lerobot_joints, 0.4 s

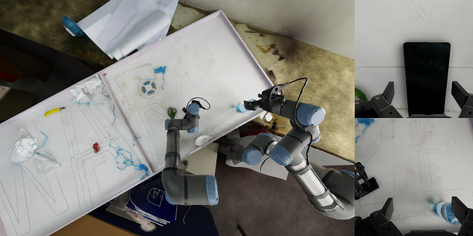R joints -72 -54 -112 -76 82 14, 375 -365 412, 48 1 -88, 1 -100 0, 87. L joints -114 -115 -106 -49 90 34, 469 -52 28, 0 0 -100, -86 -52 0, 87. Camera 376 98 1149, 10 -4 -99, -41 -91 -1
{"right_j1.pos": -72.3, "right_j2.pos": -54.1, "right_j3.pos": -112.2, "right_j4.pos": -76.1, "right_j5.pos": 82.2, "right_j6.pos": 14.2, "right_grip.pos": 99, "left_j1.pos": -114.4, "left_j2.pos": -114.8, "left_j3.pos": -105.7, "left_j4.pos": -49.3, "left_j5.pos": 90.1, "left_j6.pos": 33.7, "left_grip.pos": 100}

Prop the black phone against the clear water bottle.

{"right_j1.pos": -72.3, "right_j2.pos": -54.1, "right_j3.pos": -112.2, "right_j4.pos": -76.1, "right_j5.pos": 82.2, "right_j6.pos": 14.2, "right_grip.pos": 99, "left_j1.pos": -114.8, "left_j2.pos": -114.3, "left_j3.pos": -107.5, "left_j4.pos": -48.1, "left_j5.pos": 90.1, "left_j6.pos": 32.9, "left_grip.pos": 100}
